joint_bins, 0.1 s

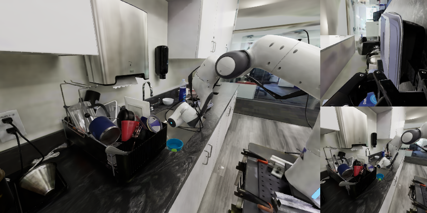R joints -13 65 -2 -85 -97 97 60, 587 -423 59, -9 -100 1, 1 -1 -100, 40. Camera 247 570 441, 54 -77 -34, -82 -58 0

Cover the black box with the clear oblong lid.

130 125 129 125 129 127 128 116
